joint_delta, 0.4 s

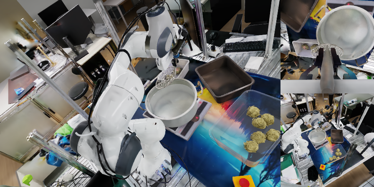R joints 39 -51 -26 -139 -14 106 -33, 368 44 455, 19 19 -96, -97 -14 -22, 12. Camera -93 -518 1006, 26 70 -66, 69 -62 -38

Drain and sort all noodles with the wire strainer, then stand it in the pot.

R482474354443517474412488
